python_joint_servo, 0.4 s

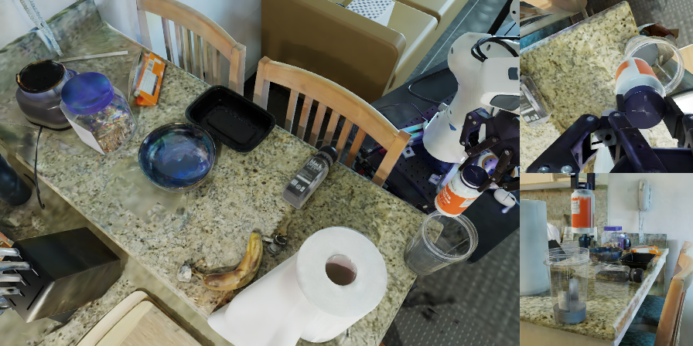R joints 30 -23 -4 -114 -3 95 32, 405 184 302, 3 -1 -100, 10 99 0, 40. Camera 868 250 831, -28 -42 -86, -83 55 0
arm.servo_j([0.515, -0.397, -0.063, -1.993, -0.044, 1.650, 0.552])
arm.gripper.move(0.040)

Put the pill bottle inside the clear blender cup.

arm.servo_j([0.544, -0.315, -0.064, -1.935, -0.019, 1.646, 0.446])
arm.gripper.move(0.000)
